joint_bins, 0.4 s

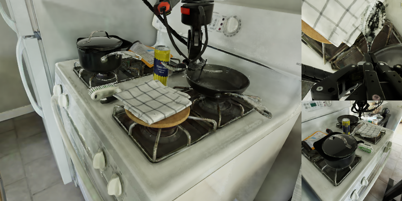R joints 14 15 -19 -99 3 117 39, 646 -43 143, 4 -4 -100, 72 70 0, 5. Camera 228 -377 351, 54 65 -53, 79 -62 4

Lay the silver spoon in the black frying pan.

118 170 130 189 137 110 132 0
